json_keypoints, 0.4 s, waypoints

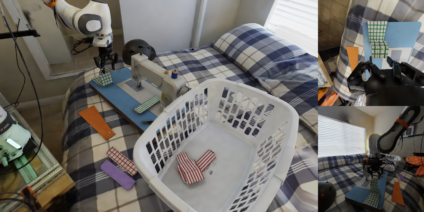R 544 44 197, -7 1 -100, 99 -7 -7, 57. Camera 91 -713 732, 55 45 -70, 65 -76 2
{"arm": {"points": [552.8, 43.2, 316.8, 506.1, 47.2, 199.9, 582.3, 41.4, 194.4]}}

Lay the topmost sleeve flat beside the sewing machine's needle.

{"arm": {"points": [548.5, -4.1, 234.0, 507.5, 2.9, 116.8, 572.7, -1.2, 112.1]}}
